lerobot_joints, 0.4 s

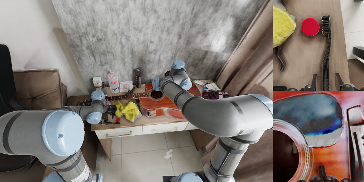R joints -78 -108 -99 -59 89 10, 618 -317 141, 9 1 -100, 3 -100 -1, 0. L joints -90 -100 -128 -41 90 90, 434 170 24, 0 0 -100, -100 1 0, 33. Camera -86 -65 930, 68 0 -73, 1 -100 0
{"right_j1.pos": -78.2, "right_j2.pos": -107.6, "right_j3.pos": -98.9, "right_j4.pos": -58.5, "right_j5.pos": 89.4, "right_j6.pos": 9.6, "right_grip.pos": 0, "left_j1.pos": -90.3, "left_j2.pos": -100.4, "left_j3.pos": -128.5, "left_j4.pos": -41.0, "left_j5.pos": 90.2, "left_j6.pos": 90.1, "left_grip.pos": 37}

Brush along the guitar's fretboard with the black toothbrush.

{"right_j1.pos": -78.2, "right_j2.pos": -107.6, "right_j3.pos": -98.9, "right_j4.pos": -58.4, "right_j5.pos": 89.4, "right_j6.pos": 9.6, "right_grip.pos": 0, "left_j1.pos": -90.5, "left_j2.pos": -101.1, "left_j3.pos": -128.7, "left_j4.pos": -40.0, "left_j5.pos": 90.2, "left_j6.pos": 89.8, "left_grip.pos": 38}
